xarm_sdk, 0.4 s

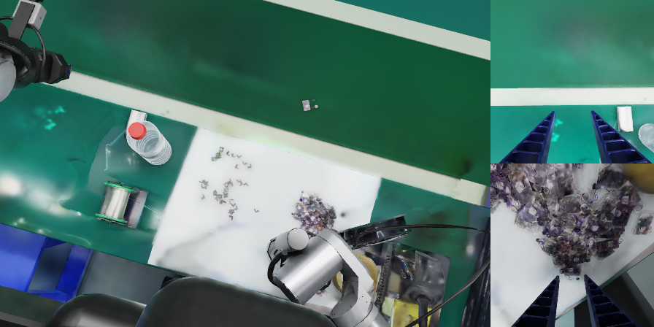R 141 -93 21, -6 7 -100, -75 -66 0, 36. L 424 453 164, 44 0 -90, -1 -100 0, 50. Camera 185 -6 1056, 16 4 -99, 27 -96 0
right.set_servo_cartesian([140.9, -92.8, 20.9, -180.0, 5.2, -48.4])
right.set_gripper_position(296)
left.set_servo_cartesian([423.6, 452.7, 164.0, -179.8, -25.8, -0.4])
left.set_gripper_position(409)

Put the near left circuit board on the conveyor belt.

right.set_servo_cartesian([141.2, -93.5, 14.5, -180.0, 5.3, -48.3])
right.set_gripper_position(303)
left.set_servo_cartesian([423.5, 452.6, 163.7, -179.7, -25.9, -0.4])
left.set_gripper_position(419)
